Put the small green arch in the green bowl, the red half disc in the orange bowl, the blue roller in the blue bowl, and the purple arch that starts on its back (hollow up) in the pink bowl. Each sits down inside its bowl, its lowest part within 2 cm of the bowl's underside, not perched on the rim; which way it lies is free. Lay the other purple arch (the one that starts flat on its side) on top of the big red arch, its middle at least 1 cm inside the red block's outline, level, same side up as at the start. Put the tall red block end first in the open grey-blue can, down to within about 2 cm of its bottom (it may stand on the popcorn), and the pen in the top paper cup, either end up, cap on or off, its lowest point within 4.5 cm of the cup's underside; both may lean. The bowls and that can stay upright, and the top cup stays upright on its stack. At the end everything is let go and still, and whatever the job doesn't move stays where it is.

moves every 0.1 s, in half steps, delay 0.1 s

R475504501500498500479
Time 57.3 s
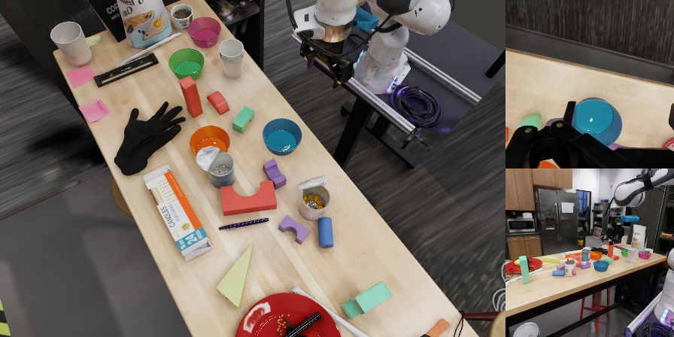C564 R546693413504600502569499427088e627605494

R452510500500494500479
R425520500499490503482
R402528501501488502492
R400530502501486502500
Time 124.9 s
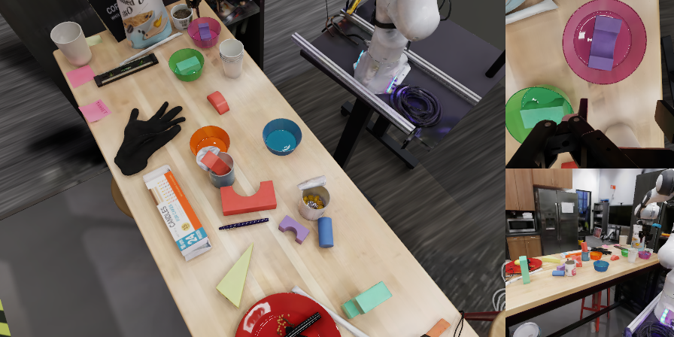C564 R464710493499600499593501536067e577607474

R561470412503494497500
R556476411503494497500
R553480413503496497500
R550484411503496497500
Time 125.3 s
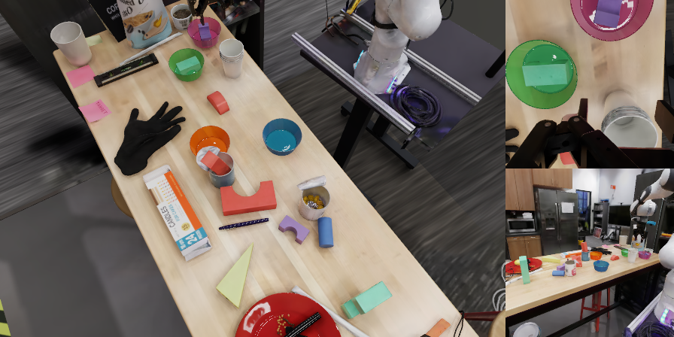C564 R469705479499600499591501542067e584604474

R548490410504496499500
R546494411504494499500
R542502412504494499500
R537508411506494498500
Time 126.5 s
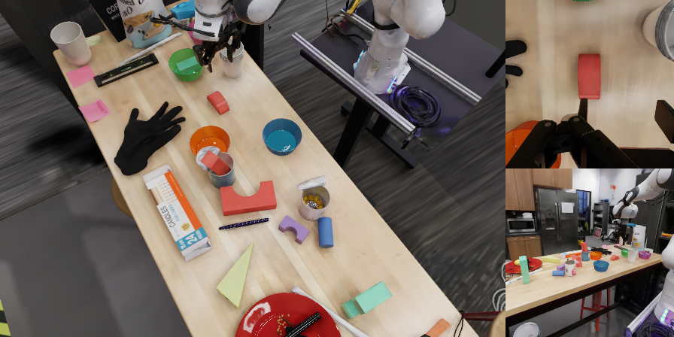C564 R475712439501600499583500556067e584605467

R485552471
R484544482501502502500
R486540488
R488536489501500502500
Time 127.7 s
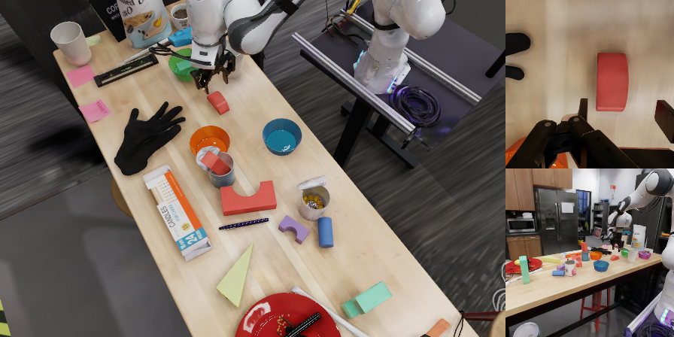C564 R471727433501600500582499557067e575610461

R498504494
R499502496
R499502496
R501502496
R501502496
R501502497
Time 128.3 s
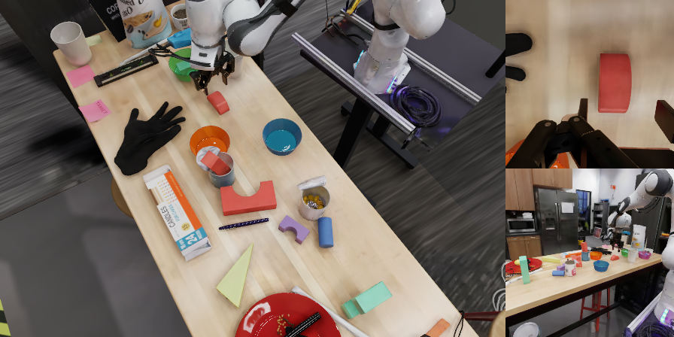C564 R471728432500600500582500558067e574610460

hold
hold
R501502504
R501502504
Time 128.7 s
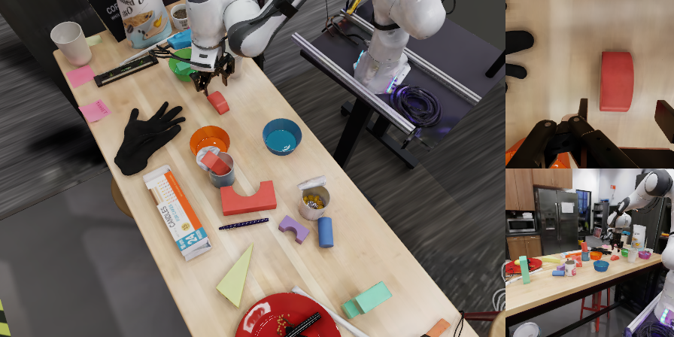C564 R471728432500600500582500558067e574610460

hold
hold
hold
hold
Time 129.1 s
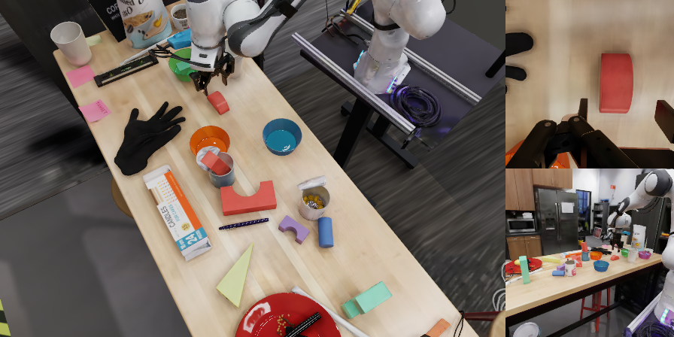C564 R471728432500600500582500558067e574610460

R504522501
R504540501499498498500
R503540501
R500544500
R497540499
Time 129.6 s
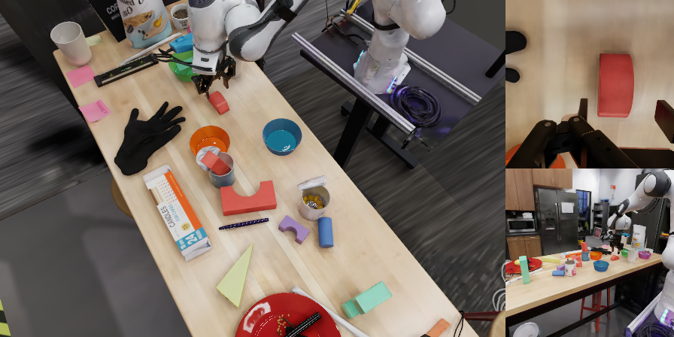C564 R471733432500600500581500558067e573611459

R497536499
R499528498
R499524498
R499520498
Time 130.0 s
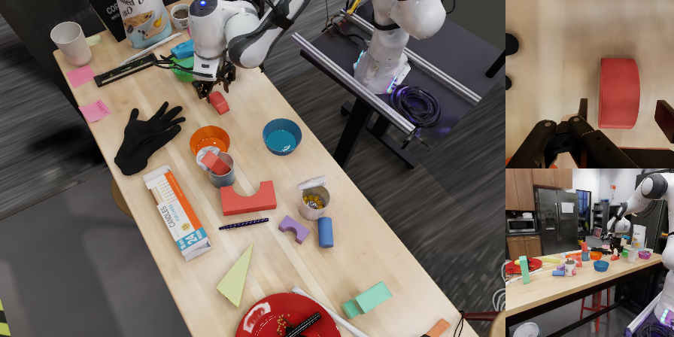C564 R471738433501600500581499558067e570613458

R499518498
R501516497
R501516497
R501516496
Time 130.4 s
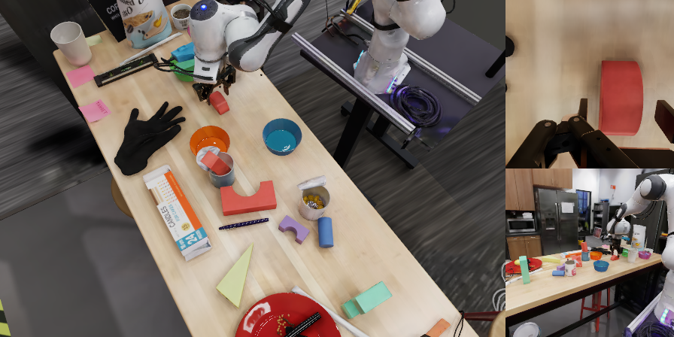C564 R471741433501600500581499558067e569614457

R501512496500500500460
R501508496500500500460
R501504496500500500460
R501500496498500501460
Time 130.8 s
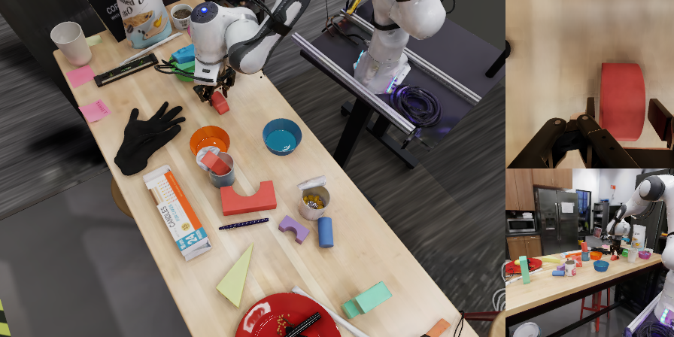C564 R471742433500600501581499558050e568614456

R501500496498500501460
R501500496498500501464
R501500497500500500470
R502500499500500500470
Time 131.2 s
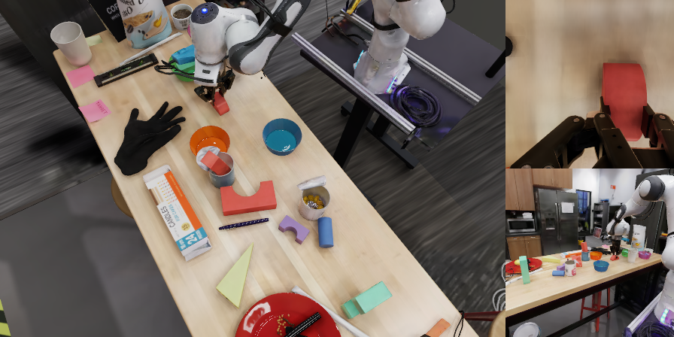C564 R471743432500600500581500558030e568614456

R501500502500500500470
hold
hold
hold
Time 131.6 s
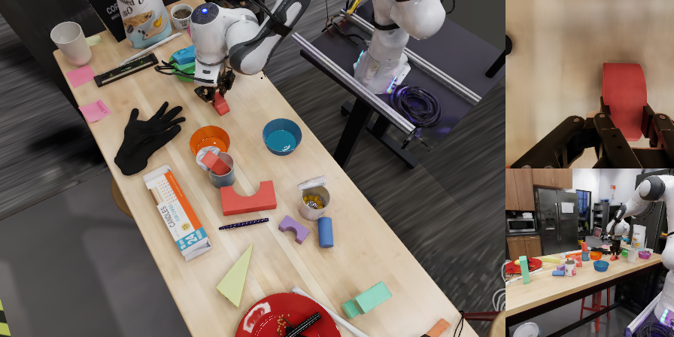C564 R471743432500600500581500558030e568614457

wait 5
R505470503
R510440505
R514400490500510500490
R517368474501520497490
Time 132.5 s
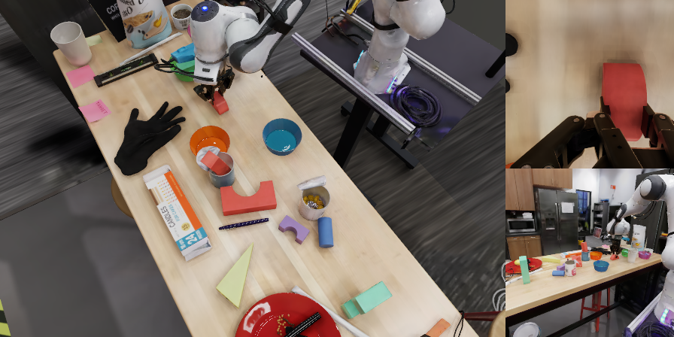C564 R471740432499600500581501558030e570613457

R514378450501528496490
R505400429503530497490
R500428418503530497490
R496460434505524496490
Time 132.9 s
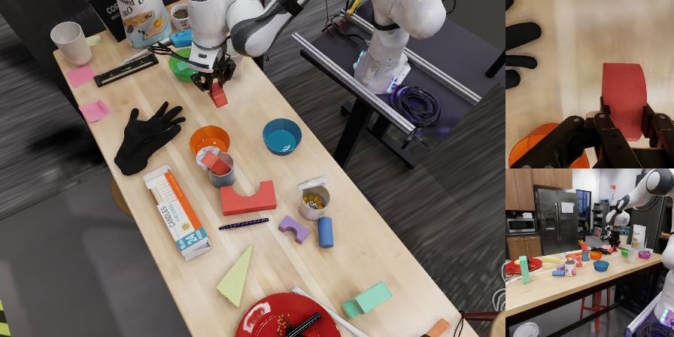C564 R472723425498600498587502549030e576609460

R491476431505526494490
R488482426505528494490
R482484415505530494490
R484490428505524494490
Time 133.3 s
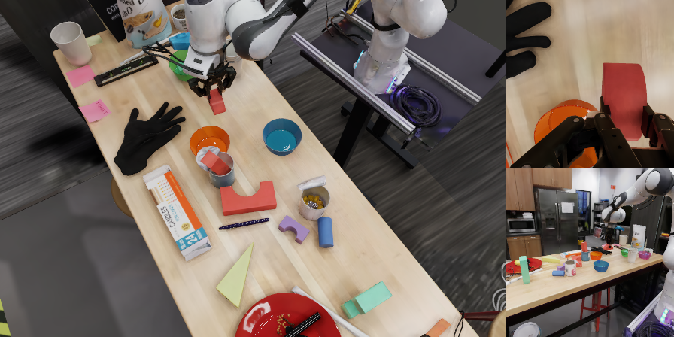C564 R472718414498600498592502538030e576610458

R484498421505524494490
R482506415505528494490
R481510412505528494490
R483510419505524494490
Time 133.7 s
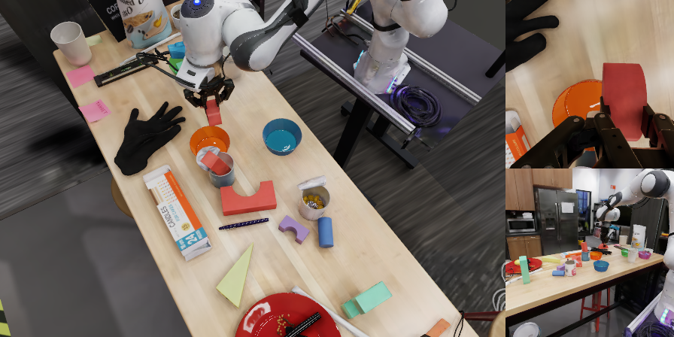C564 R470716401498600498597502526030e573612453

R486524435505522494490
R488534454505520494490
R491538465503518495490
R491536471503514495490
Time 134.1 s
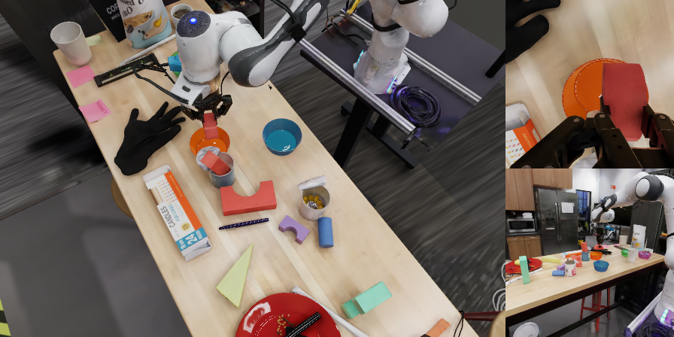C564 R469719395499600499598501519030e570615449

R492530473501512497490
R492524473501512497490
R491522471499510498490
R491520471500510500490
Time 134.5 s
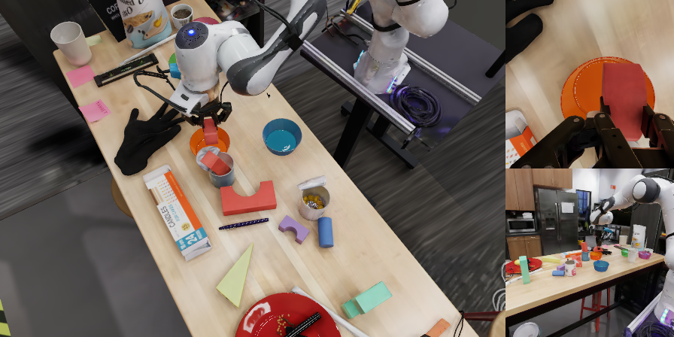C564 R469724393500600501599500515030e568618447

R491520471500510500490
R492520473500510500490
R493516477499508498490
R492510481499506498490
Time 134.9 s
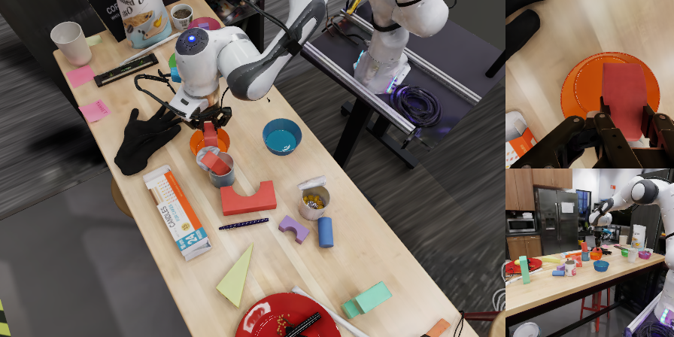C564 R469726391500600501599500512030e568619445

R491506484
R491504484
R493504485
R493504485
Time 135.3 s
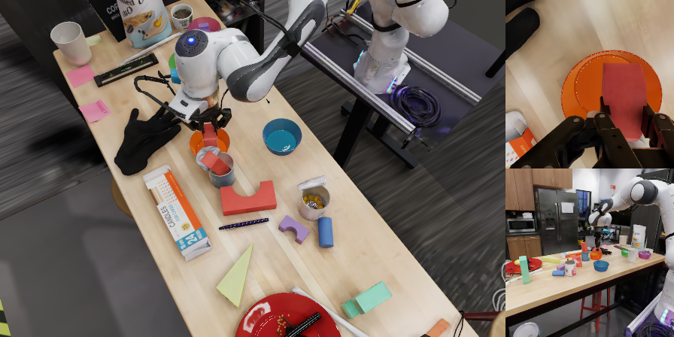C564 R469726391500600500599500512030e567619445

R495506489
R498504492
hold
hold
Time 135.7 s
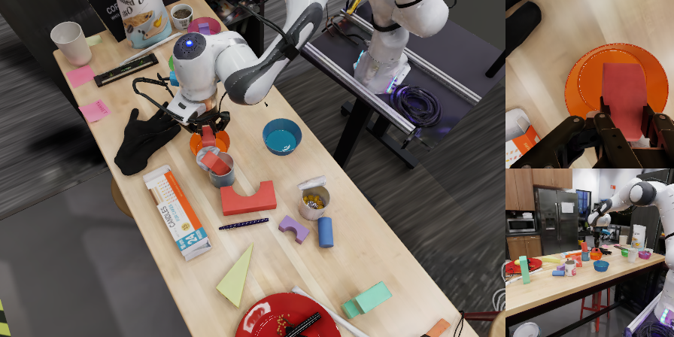C564 R468727389500600500599500510030e566620444

R503496503
R504496505
R503498503
hold
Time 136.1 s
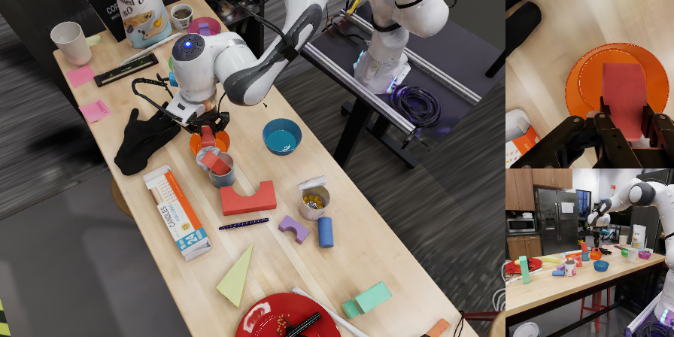C564 R468727389501600500600499510030e566621443

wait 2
R503518501
R503536501
R503536501
R500544500
R497544497
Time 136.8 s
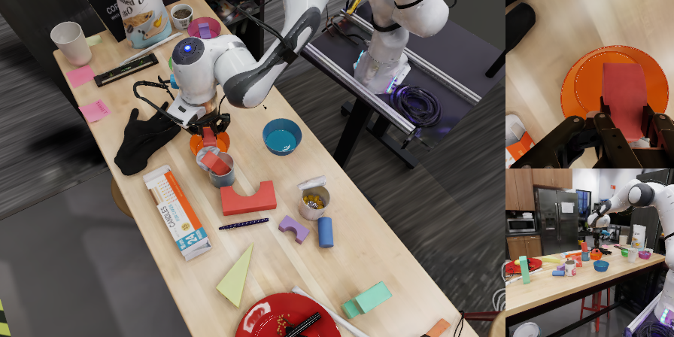C564 R469730389502600501600498510030e565622443

R495542497
R495538497497500505490
R497532497497500505490
R497528497497500505490
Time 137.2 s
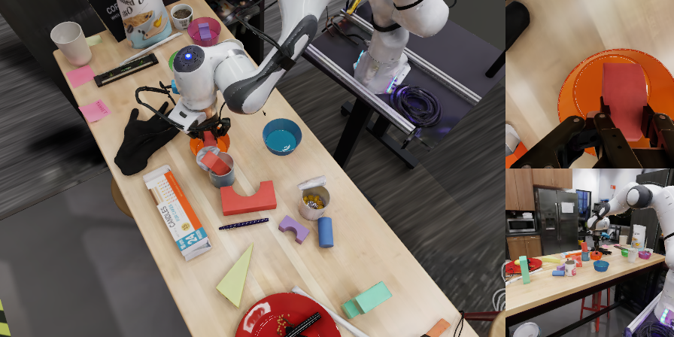C564 R469735389502600502600497509030e564623441

R499526496
R499524496
R499524496
R499524496
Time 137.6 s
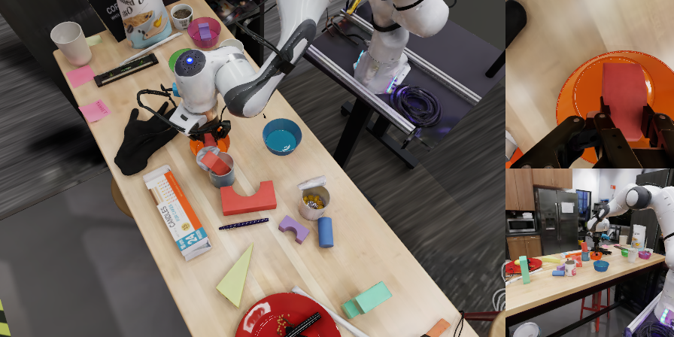C564 R469738390502600502600498509030e563624441

R499520496497500503522
R499514496497498503522
R499510496495498504522
R496508495495498506515
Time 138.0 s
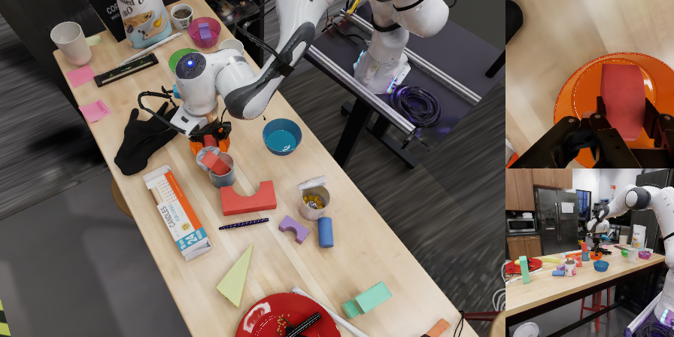C564 R469740390502600502600498509046e563625440

R497508497495498506506
R499508496
R501506497
hold
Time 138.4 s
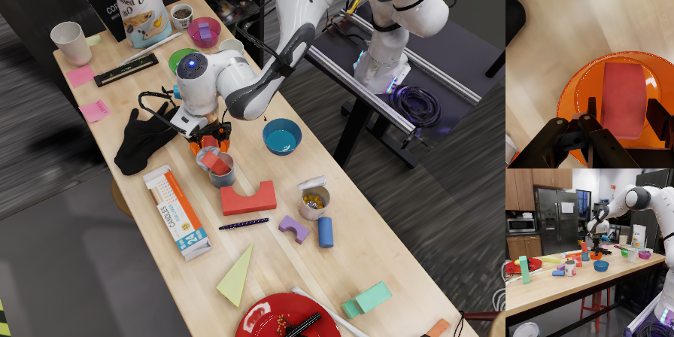C564 R468741389500600501600499509052e563625440

hold
R501496502
R501494504
R501494504
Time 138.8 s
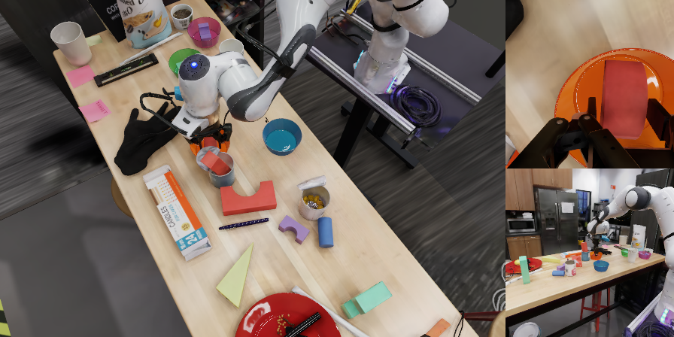C564 R468741388500600500600500509052e563625440

R501494504
R503496503
hold
hold
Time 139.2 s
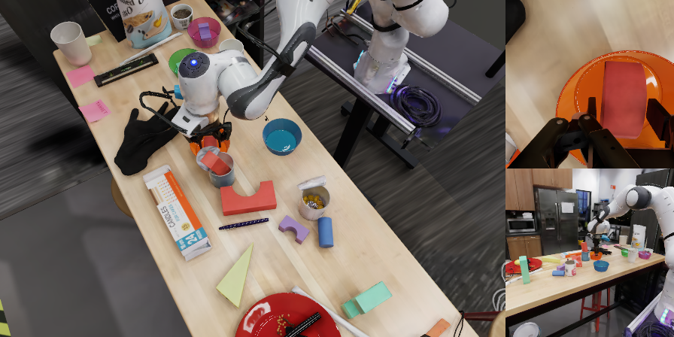C564 R468741389500600500600500510052e563624441

hold
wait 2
R501474504
R506446505
R510404505502502499500
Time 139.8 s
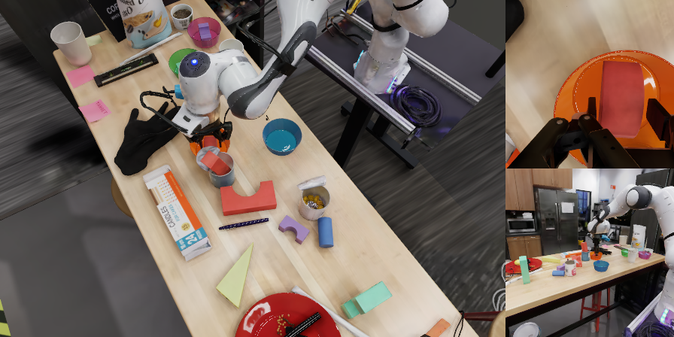C564 R468740389500600499600501510052e564623442

R515372508503504497500
R516350504503518497475
R511344496504534499475
R508346485506546498478
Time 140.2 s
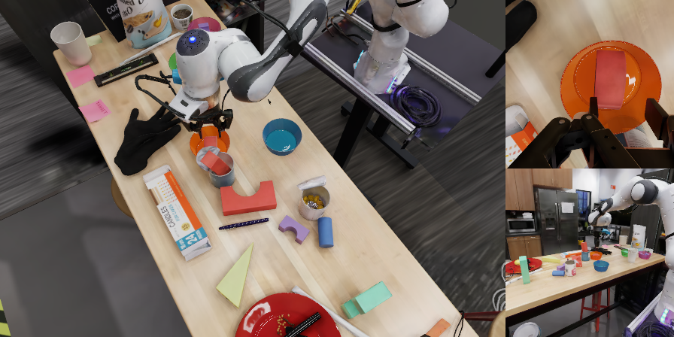C564 R470722389500600498600500507045e568618445

R507354477506554498487
R507364460508556498500
R507370450508558500500
R509382428508558500500
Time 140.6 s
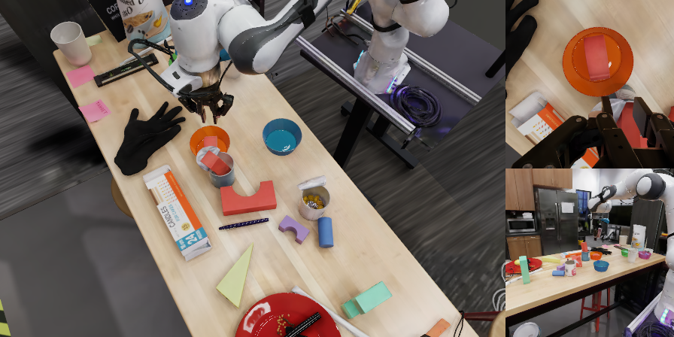C564 R472700385501600497599499484027e573614448

R511392413508558500500
R508420405508554500500
R503450401508548500500
R500474399510544499500
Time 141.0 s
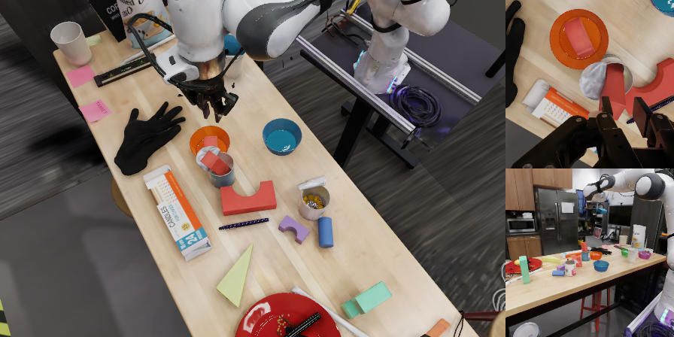C564 R477682373500600497592498460027e574615445

R500502398510544499500
R500516393508542500500
R504526392506542500500
R507538395506542498500
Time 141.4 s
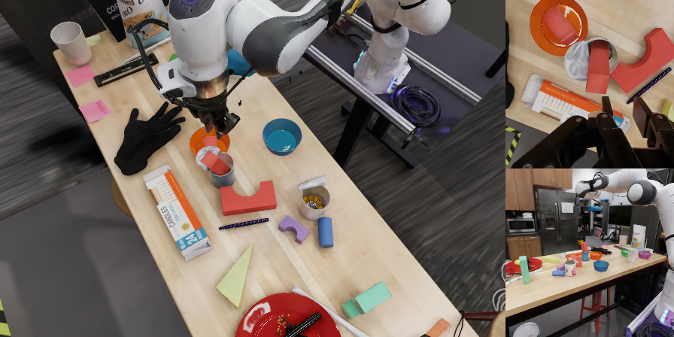C564 R479680360500600498582499443027e571621437

R512548398504542499500
R514554404504542499500
R515564412504542499500
R514572416504542499500
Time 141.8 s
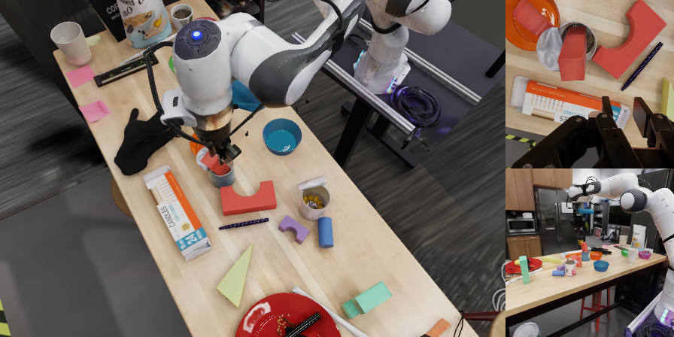C564 R482687345500600499569499428027e567630429

R513576421504542499500
R510584426503542501500
R508590431503542503500
R507592435503540503500
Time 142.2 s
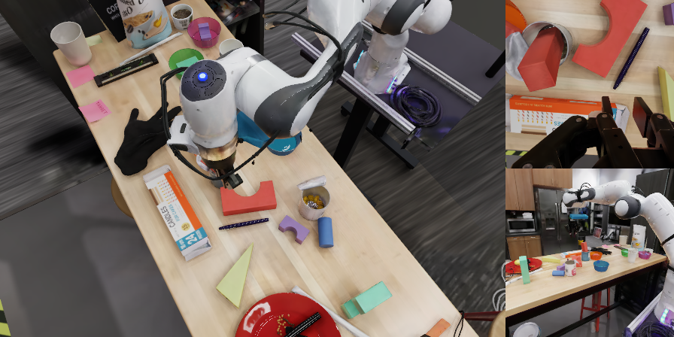C564 R484697338502600500556499417027e566636424

R506596444503540503500
R504598451501540504500
R502594458501540504500
R503574468501532502500
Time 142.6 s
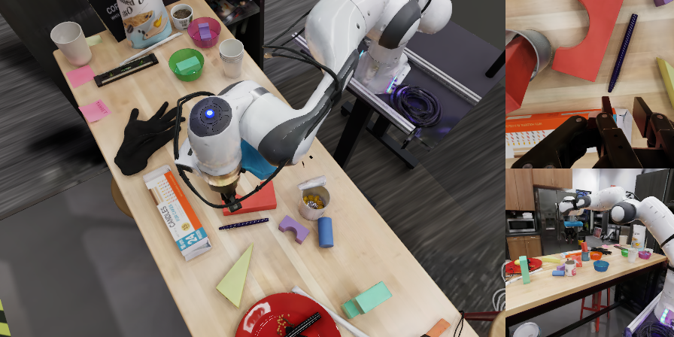C564 R485710331502600500541499409027e565641420

R504564478503526501500
R504556484503522501500
R504552486503520501500
R505550488503516503500
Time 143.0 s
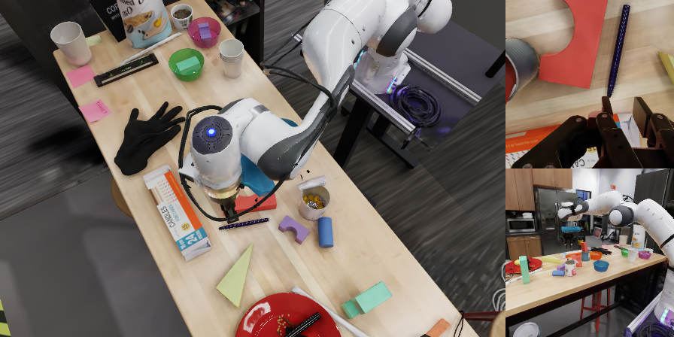C564 R485718329502600499531499405027e565645418

R505546488503514503500
R507540487503514503500
R507536489503512501500
R507534489503512501500
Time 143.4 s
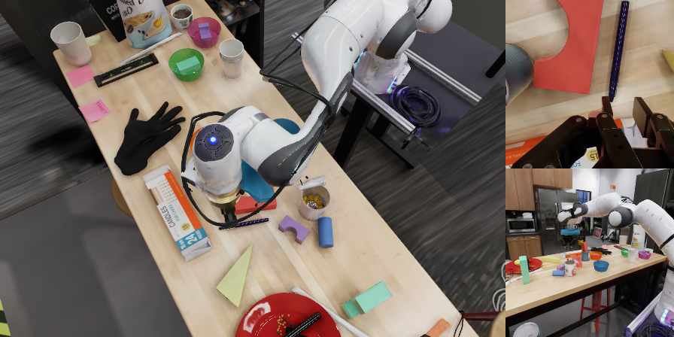C564 R485723329501600500527499404027e565646417

R505532490503512501500
R505532490503512501500
R505528490503510501500
R505522490503508503500
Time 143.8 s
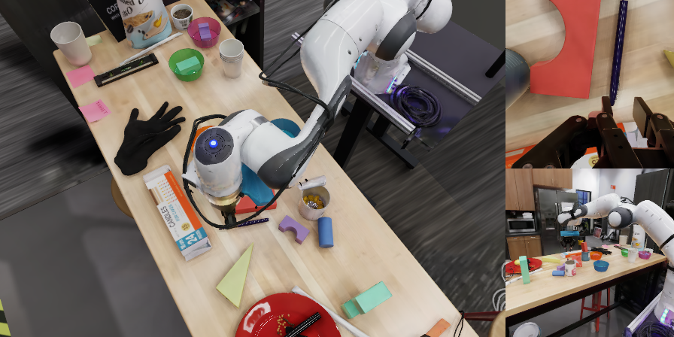C564 R485726328502600500524499403027e565646417

R505518490503506503500
R505514490503506503500
R505514490503506501500
R504514492503506501500
